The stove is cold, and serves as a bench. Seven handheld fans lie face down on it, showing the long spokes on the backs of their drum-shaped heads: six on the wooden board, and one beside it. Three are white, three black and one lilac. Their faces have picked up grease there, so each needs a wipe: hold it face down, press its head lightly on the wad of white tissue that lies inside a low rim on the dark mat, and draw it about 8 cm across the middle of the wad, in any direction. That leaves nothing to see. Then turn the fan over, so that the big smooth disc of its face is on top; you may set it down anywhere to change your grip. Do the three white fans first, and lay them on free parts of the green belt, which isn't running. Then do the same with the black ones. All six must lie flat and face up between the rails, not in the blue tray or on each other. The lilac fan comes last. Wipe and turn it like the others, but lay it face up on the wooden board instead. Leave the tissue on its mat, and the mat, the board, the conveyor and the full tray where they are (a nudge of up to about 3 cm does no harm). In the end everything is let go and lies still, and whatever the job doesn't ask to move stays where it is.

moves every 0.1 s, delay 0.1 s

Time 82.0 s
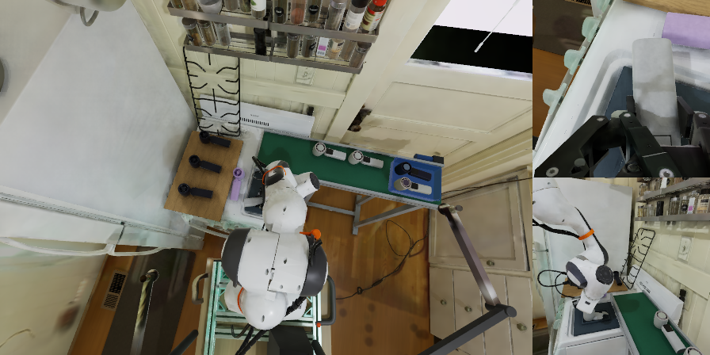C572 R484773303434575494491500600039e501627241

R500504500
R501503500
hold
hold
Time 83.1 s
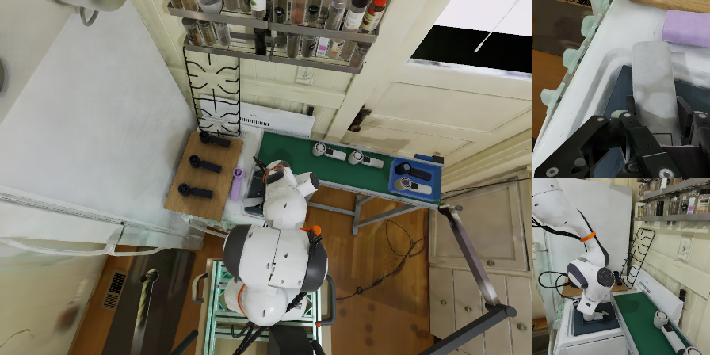C572 R484774304432573493491501600039e502628244

R508501529
R507500533500499501490
R509501539
R510503543
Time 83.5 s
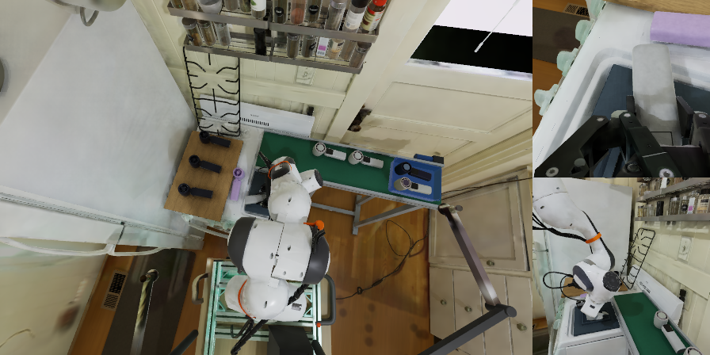C572 R485773308429571493492501600039e504630248

R510505544501499499490
R510507543
R507507535499499501490
R505507527498499502490
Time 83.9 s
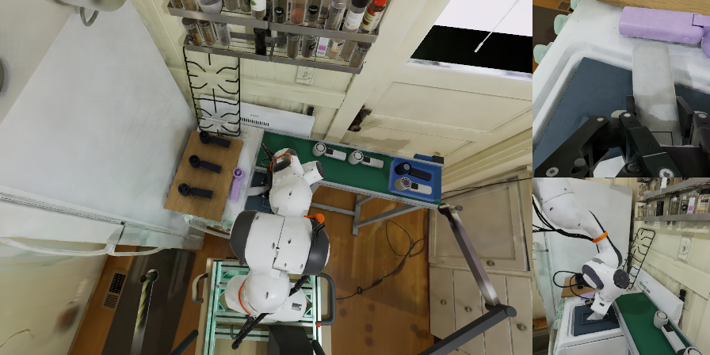C572 R488772319430571495492499600039e505632251

R505508521
R504509517
R503497508499498495490
R502484501500498491490
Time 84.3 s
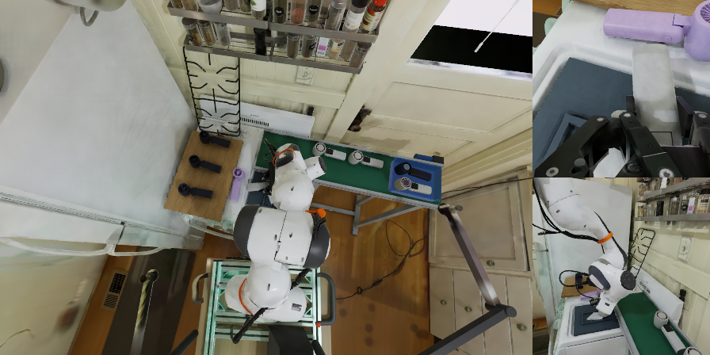C572 R488772322428569495493500600039e505634254

R501464498500498483490
R499443496501498477490
R497429497501499473490
R497423496502501472490
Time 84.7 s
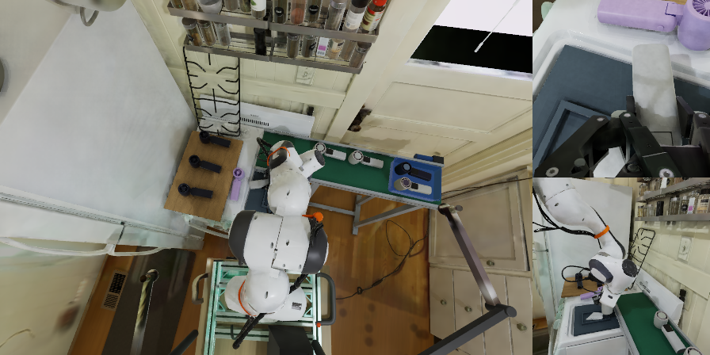C572 R492767325439579494491501600039e503631249

R504436500503503472490
R512452505503505473490
R520471511502506474490
R525484517501507476490
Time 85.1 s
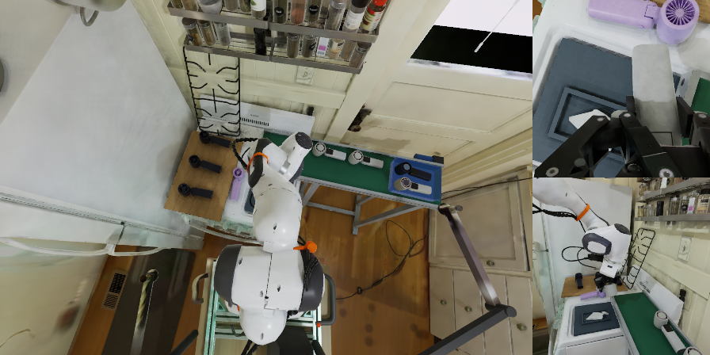C572 R495750330464593498493500600039e498624233

R526491522500507476490
R527493527499507477490
R526493532499507477490
R526494536499507477490
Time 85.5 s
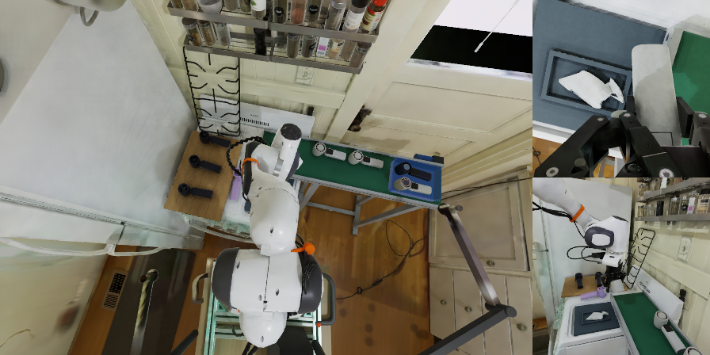C572 R505748336487599500499500600039e498624233

R527495537499507476490
R528495538498507476490
R528494538498508476490
R529493538497508476490
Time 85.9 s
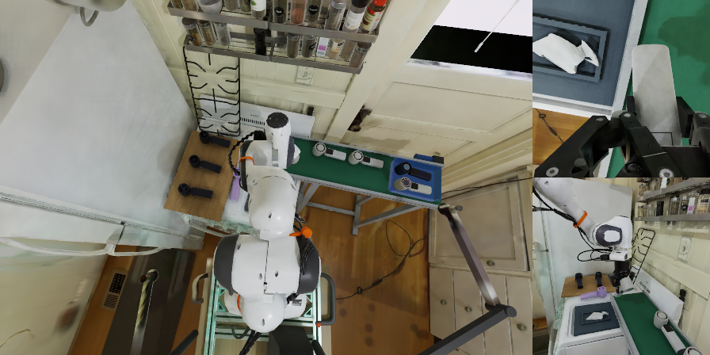C572 R514748346509600500506500600039e498627241

R531491537496508476490
R532490537496508475490
R533488538496508474490
R534488538496508474490
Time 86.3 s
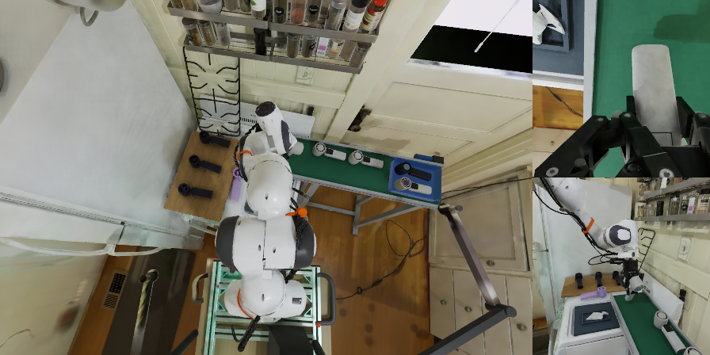C572 R523749356530595496512501599039e497632252

R533488539496508473490
R532488538496508474490
R524487530497506479490
R518493525497505479490
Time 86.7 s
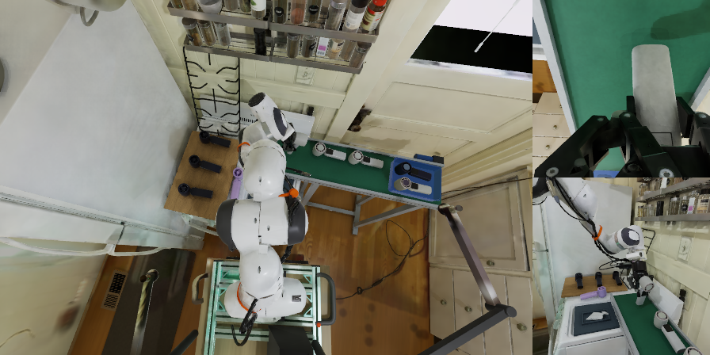C572 R533750367550586488520502598039e494641265

R515495520497504478490
R512496516497503478490
R507492513498502483490
R504487510499501487490
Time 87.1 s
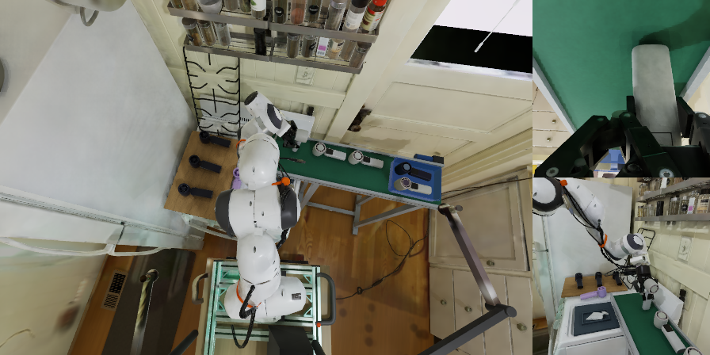C572 R537753370561578484522503597039e492648272

R503482507501501491490
R503482506502501493490
R504482505502501494490
R503482504501500494490
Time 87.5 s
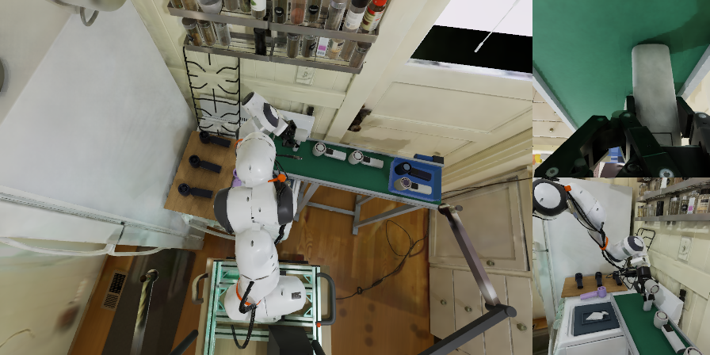C572 R537754371564575483523503597039e490651275

R500484502501500495490
R498492500500500496490
R497501499
R499507498
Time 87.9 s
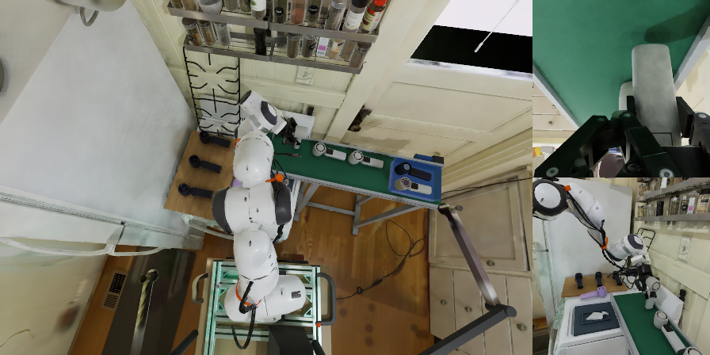C572 R537750373568572484523500597039e489651275

R501510498
R503512498
R502512499
R502511500
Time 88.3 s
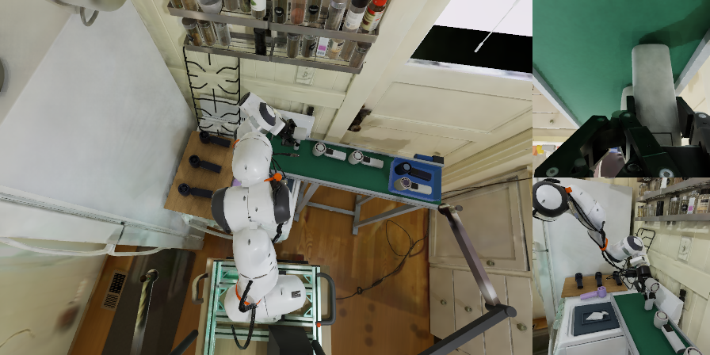C572 R537753372568571483524501597039e488652275

R501508501
R501505502
R501504502
R501504502
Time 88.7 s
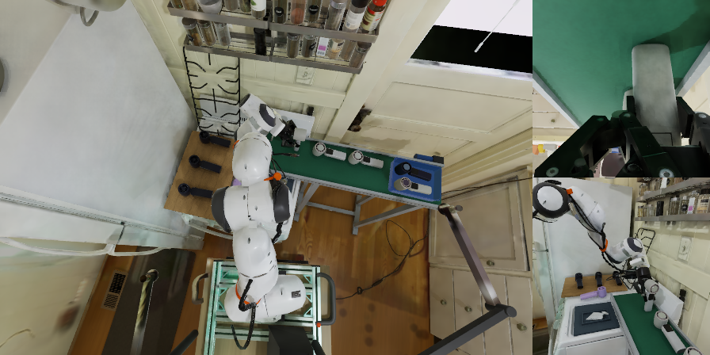C572 R537754372569570482524501597039e488653276

R501504502
R501504502
R501504502
R501504502
R500503502501499502526
R500502501501499501526
R500502501501499501536
R500501498500500501528
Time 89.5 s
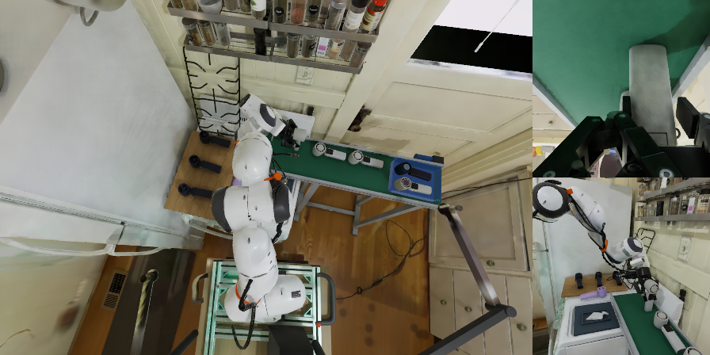C572 R537754373568571484523500597051e488653276

R493478498500500503530
R486455498500501505520
R486440496501501513511
R487433491502501520500
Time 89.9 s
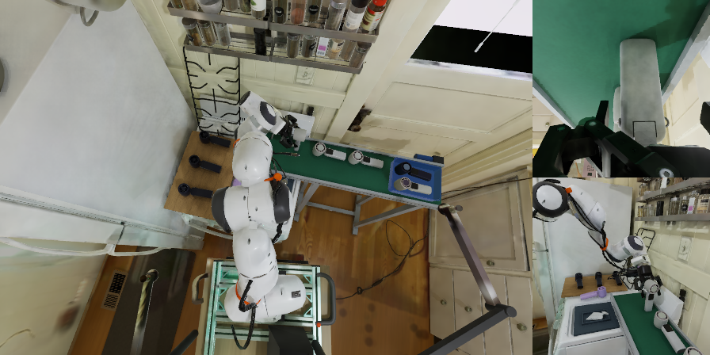C572 R537749375568572486523498597086e489651275

R490442487502500527500
R495454484502500530500
R496472483503500531500
R494487485504499531500
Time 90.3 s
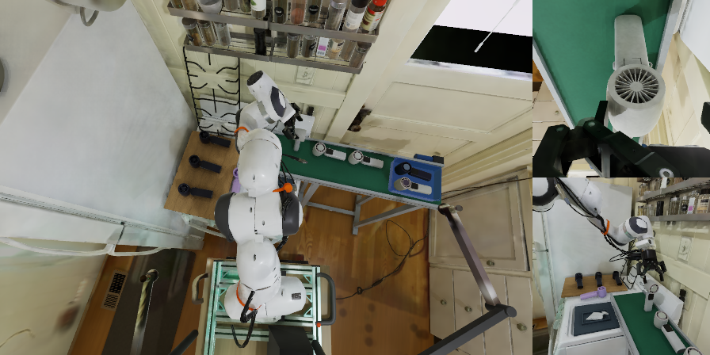C572 R537732376551586489524498597086e493643267

R490497487504498531500
R487501487504498531500
R486501488505498531500
R486500489506498531500
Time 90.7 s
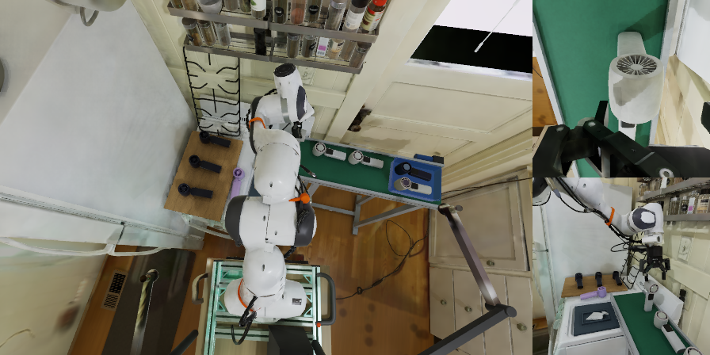C572 R538730375525597494525499597086e501640263

R486499490506498531500
R485498490506498531500
R485497491507498531500
R484497491507498531500
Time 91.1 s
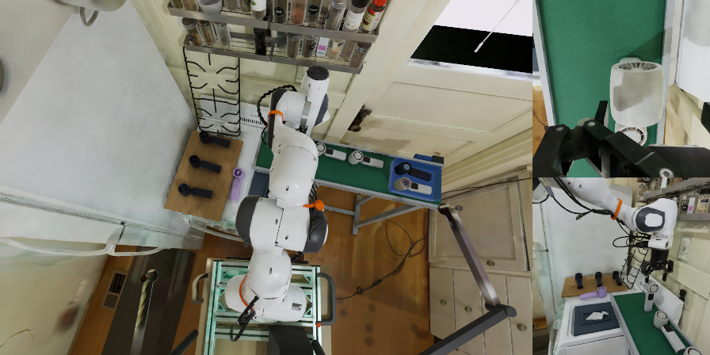C572 R538731375496600501525500597086e507639261

R484497491507498531500
R484497491506498531500
R483501492505497530500
R483505494505497530500
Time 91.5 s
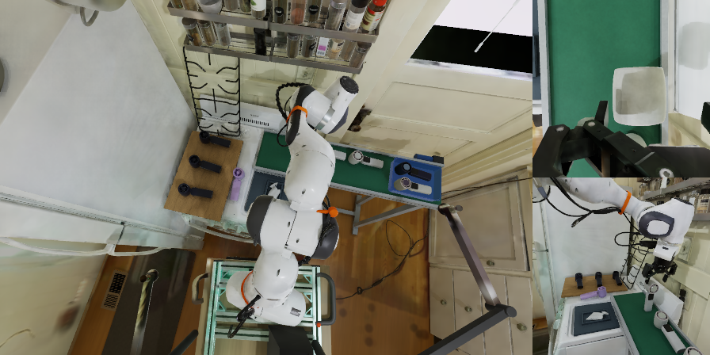C572 R538731374469595509526499597086e513639260

R484509496504497523500
R485509499503497516500
R484507500502497511500
R482504501501497509500
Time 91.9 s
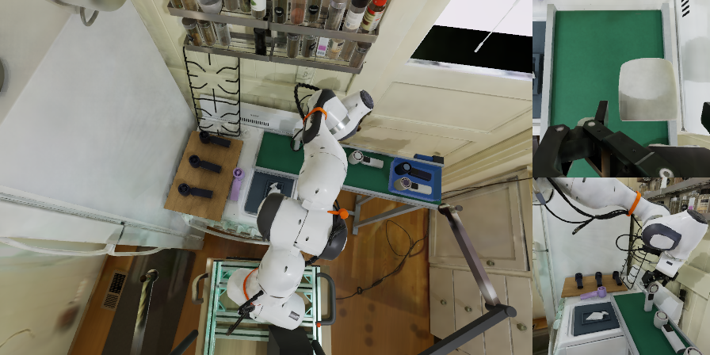C572 R538736373453587513526500597086e518641260

R483502501501498508500
R485501500501498508500
R487502500501498507500
R488500500501498507500
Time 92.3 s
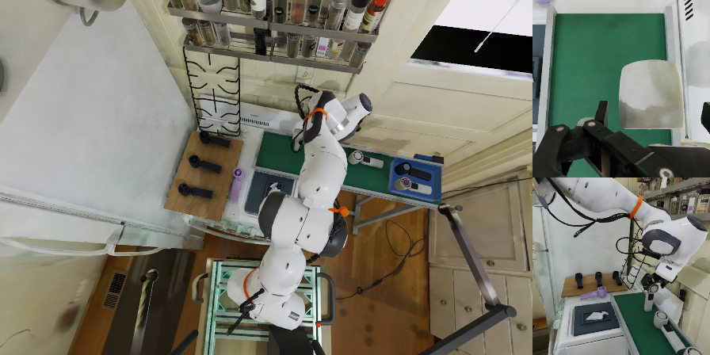C572 R536738373450586512525500597086e519643262

R488498500501499506500
R488495500501499506500
R488494501502499506500
R488493501502499506500
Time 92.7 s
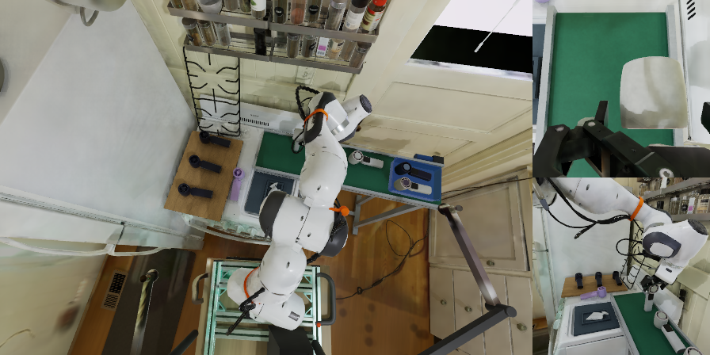C572 R536740373450586512525501597086e520643262

R489494500501499505500
R491495499501499504500
R493496497500499503500
R496497497
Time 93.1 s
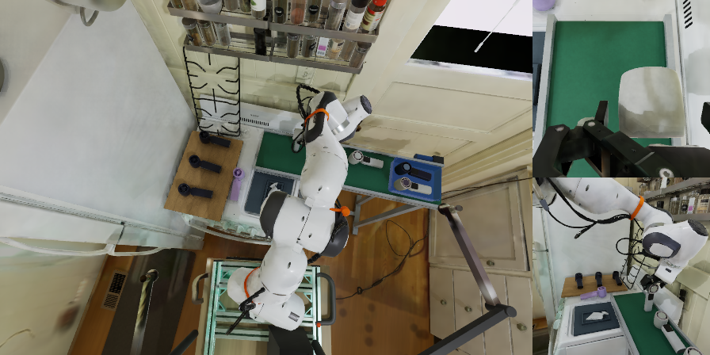C572 R534739373447584513524500597086e520643262

R498498497
R499499498
hold
hold
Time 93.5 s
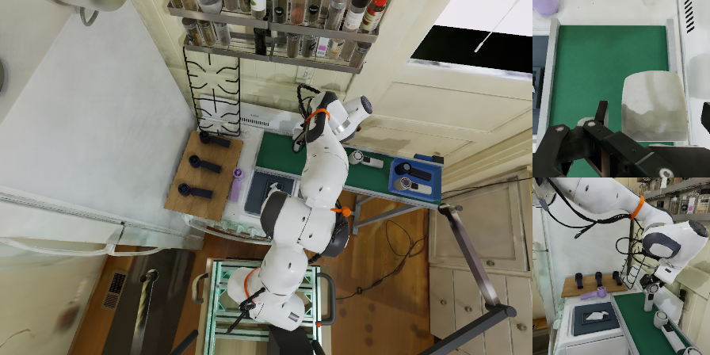C572 R534738373445583513524500597086e520643262

hold
R500499499500500500460
R500499499500500500460
R500499499500500500460
R500499499500500500460
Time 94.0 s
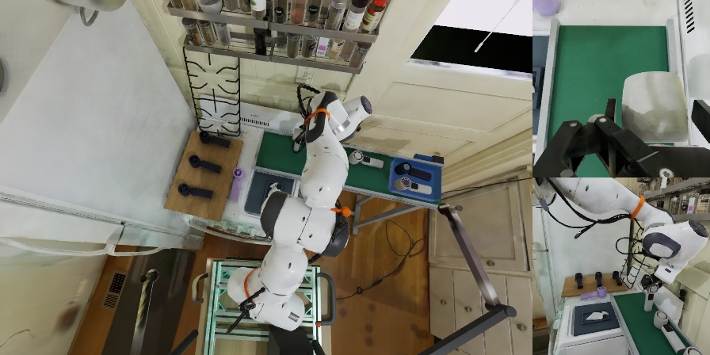C572 R533738373445583513524501597067e520643262

R500499499500500500460
R500499499500500500460
R500499499500500500460
R500499499500500500460
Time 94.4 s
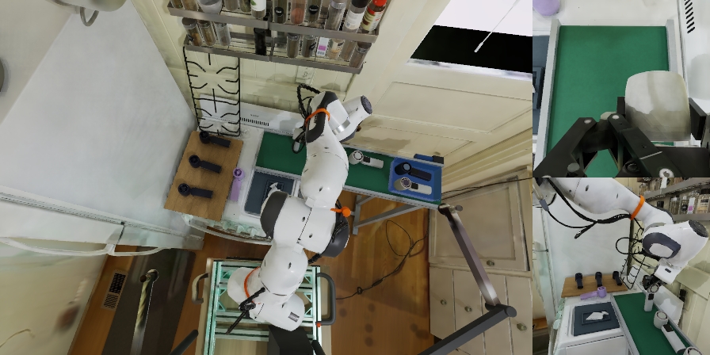C572 R533738373445583513524501597056e520643262

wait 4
R499488500498500492490
R498477500496500484490
R495477501494500477490
R491480504494501472490
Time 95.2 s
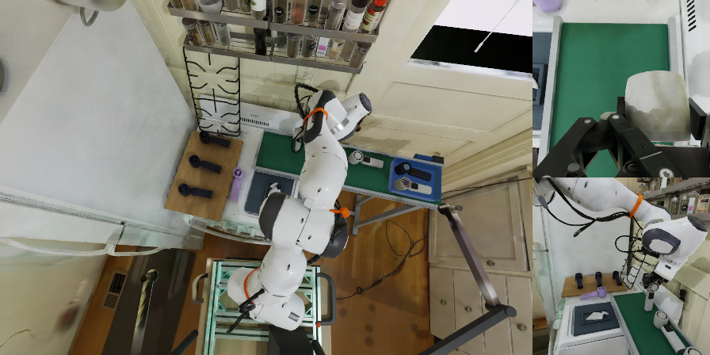C572 R533736372450586511522501597056e518642261

R489492506494502470490
R490503506494502470490
R492511505494502470490
R494515506495502470490
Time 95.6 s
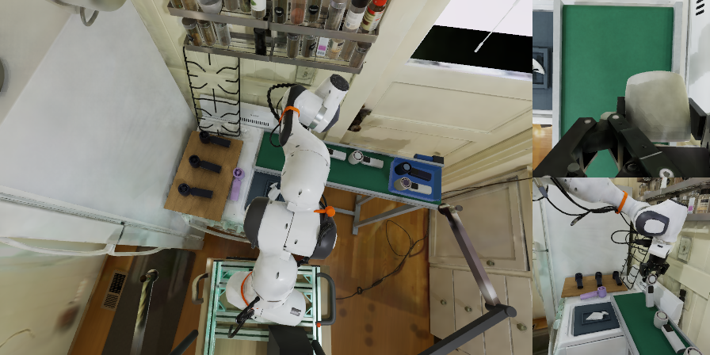C572 R529731373474597503522502598056e510638259

R495516507496502470490
R494516508496501471490
R494516509496501471490
R494517512497501471490
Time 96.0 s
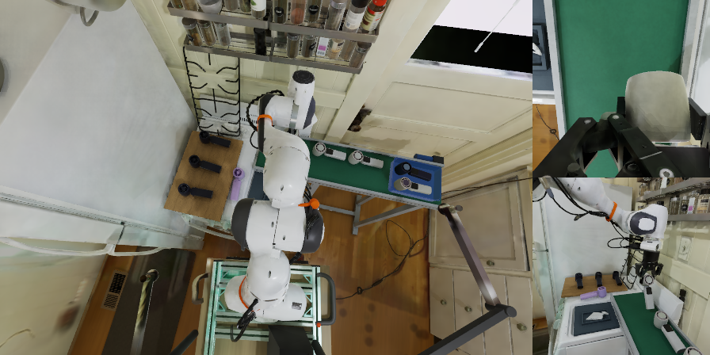C572 R525736372505600495523504597056e502638261

R494521514497500470490
R494524515497500470490
R495529515496500470490
R495532515496500470490
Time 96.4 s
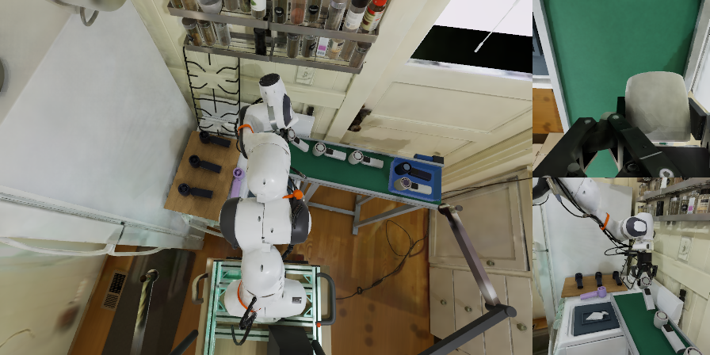C572 R522742372531594490524503597056e495641265

R496533517496500470490
R497534519496499471490
R499524520498499478490
R500521521498499478490
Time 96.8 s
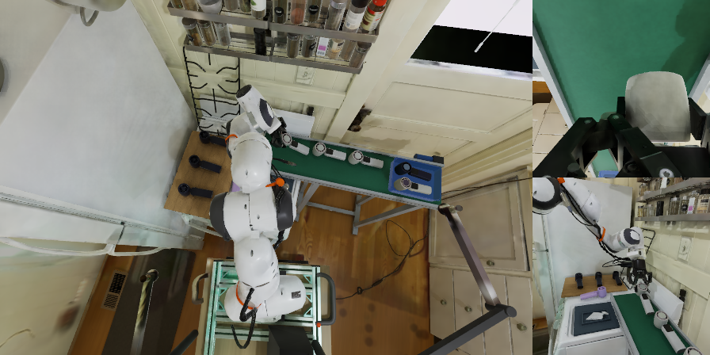C572 R521752371551585484524504597056e488647271

R502517520499499479490
R502515520499498479490
R499511519500498484490
R498510519500497487490
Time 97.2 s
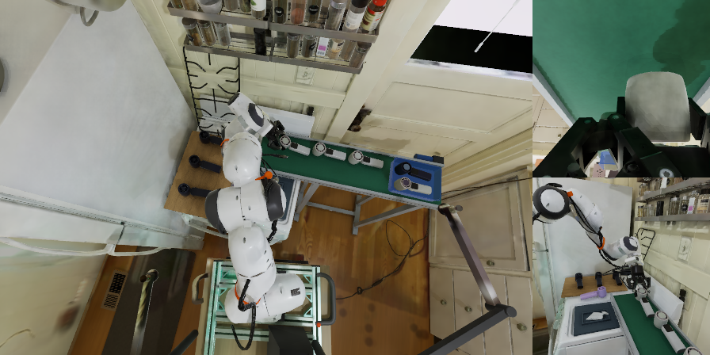C572 R521758371564575480526504597056e483655276

R499507518501497489490
R500506518501498489490
R500505517502498490490
R498506517502497492490
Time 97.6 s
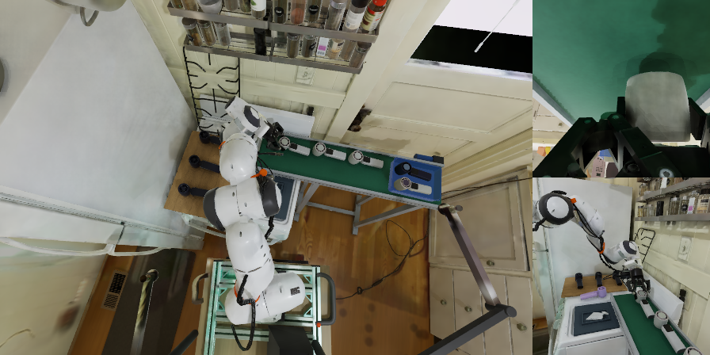C572 R521761372568570479526504597056e481659279

R498507516502497493490
R497508516502497494490
R498507516502497495490
R498506516502497495490
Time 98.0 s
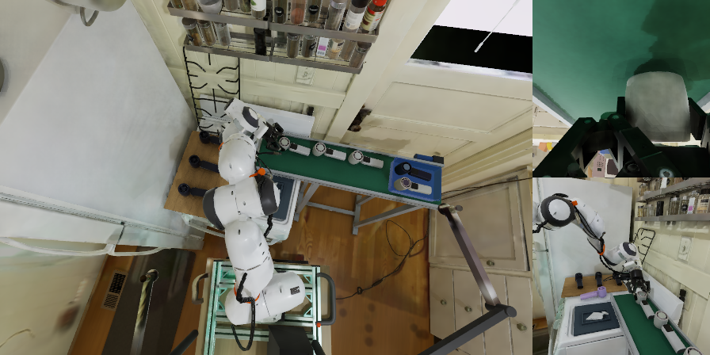C572 R521763372570568479526503596056e480661280

R498505516502497496490
R498504515502497496490
R498504515502497496490
R498504515502497496490
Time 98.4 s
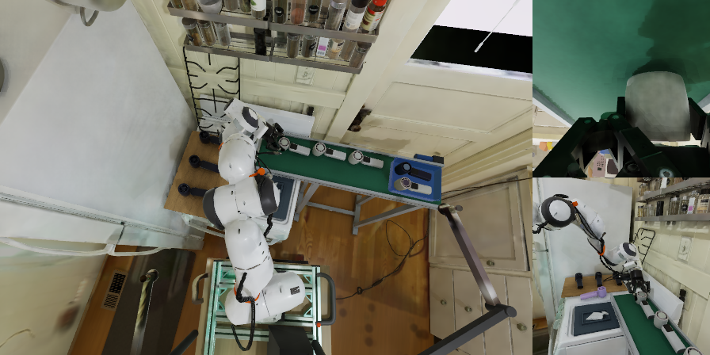C572 R521763372570568478526504596056e479662280

R498504515502497496490
R498504512502497497490
R499504509502498498490
R499504508
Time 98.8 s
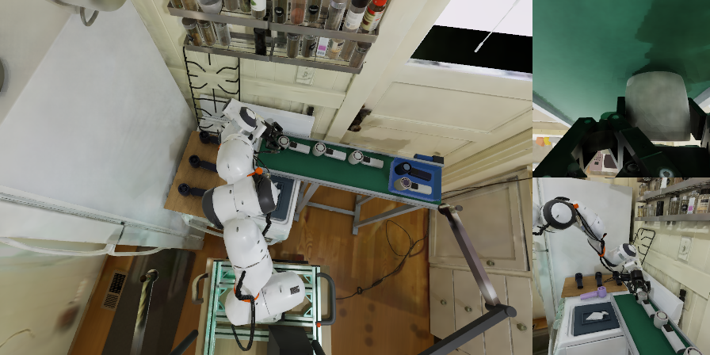C572 R521763374573565480525502597056e478664281

R499504507
R499504507
R499504506
R499504506
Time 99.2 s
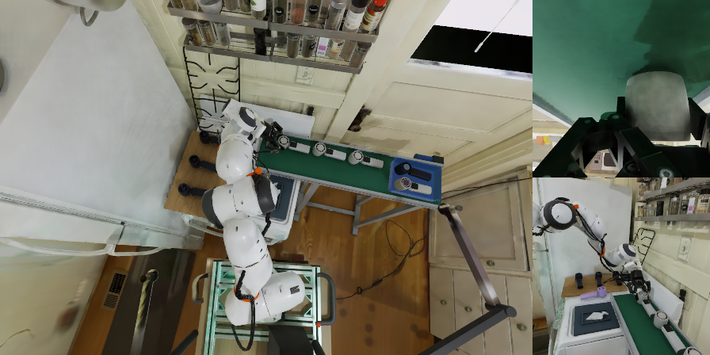C572 R521763375573565480525502597056e478664281

R499504506
R499504505
R499504505
R499504504
R499503504
R499503504501499501516
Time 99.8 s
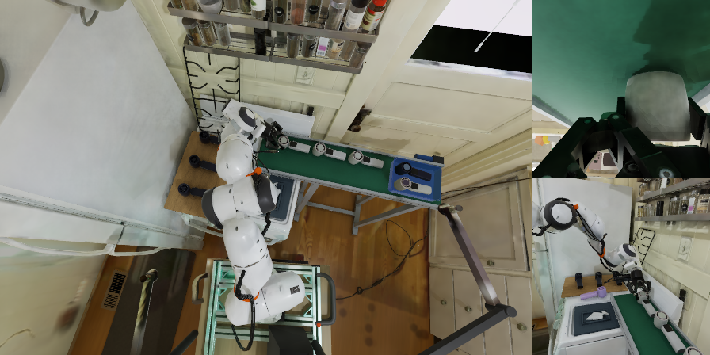C572 R521763375574565481524501597056e478664281

R499502504501499501517
R499479504503499507517
R499455502503500512510
R486440494503500517500
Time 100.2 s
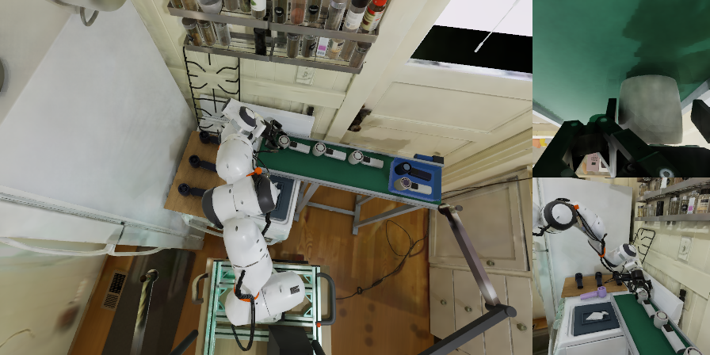C572 R521761378573566483523499597072e479662280

R472434484503501522500
R457451476502501521500
R448472469500500518500
R446491465498500514500
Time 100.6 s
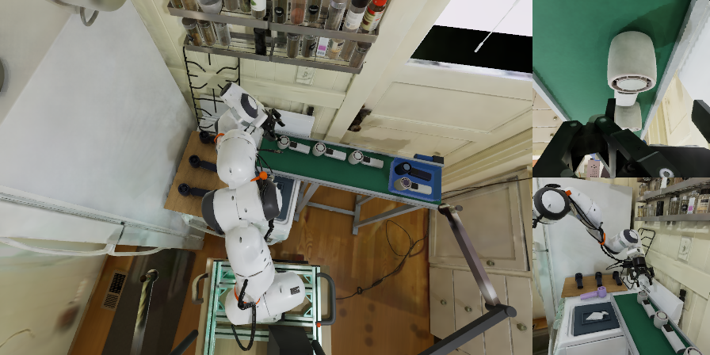C572 R515746380563577487524496597072e481654276

R446502468497500511495
R446504473498501510495
R448503477499502510500
R448500483499503510500
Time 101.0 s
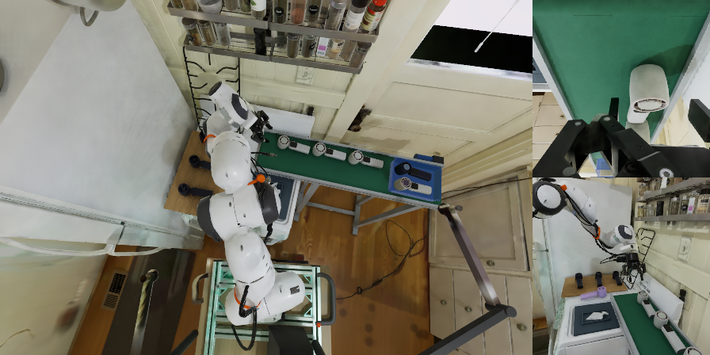C572 R500746377556582489523498597067e479650272

R449498487499503510500
R450496492499503509500
R449496496499503509500
R448498499499503508500
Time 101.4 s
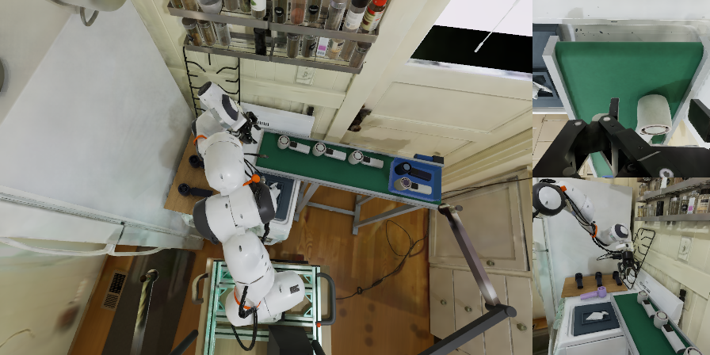C572 R484746377549587490523498597067e476651272

R449501501499503508500
R448503503498503508494
R448504504498503508494
R449504505498503508500
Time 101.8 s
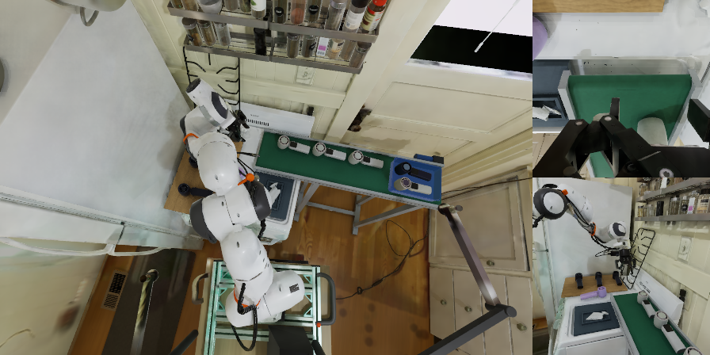C572 R472746379544589492524497597064e474654273

R448505506498503508500
R448505505498503509500
R449506505498503509500
R449509504499503509500
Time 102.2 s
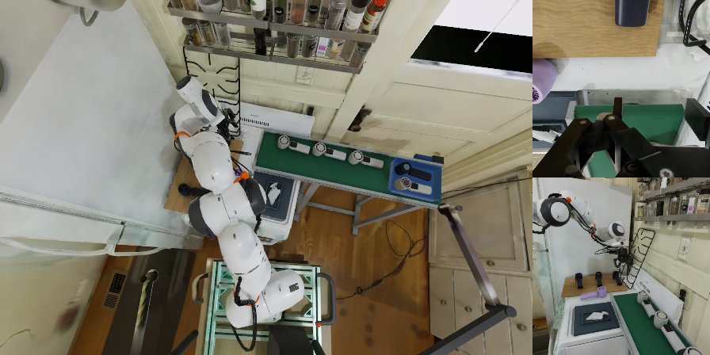C572 R458748383539592492525498597061e470660276

R449512503499503508500
R452513502498503508500
R462510499498502506500
R468510498498502506495
